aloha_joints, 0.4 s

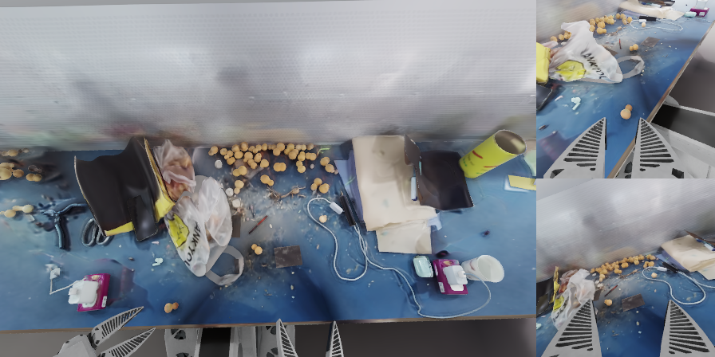R joints -156 3 10 -166 26 -28 -2, 102 -251 163, 92 1 -39, -10 -95 -28, 119. L joints 146 77 -39 -141 -57 37 -13, 118 158 71, 43 -52 -74, -80 -60 -5, 51. Base. Camera 174 -167 786, 43 -2 -90, -4 -100 0
[2.540, 1.350, -0.689, -2.457, -0.988, 0.646, -0.220, 0.43, -2.728, 0.057, 0.181, -2.902, 0.453, -0.487, -0.036, 0.99, 0.000, 0.000, 0.000]

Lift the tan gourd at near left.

[2.264, 1.526, -0.409, -2.323, -1.028, 0.587, -0.324, 0.38, -2.728, 0.057, 0.181, -2.902, 0.453, -0.487, -0.036, 0.99, 0.000, 0.000, -0.001]
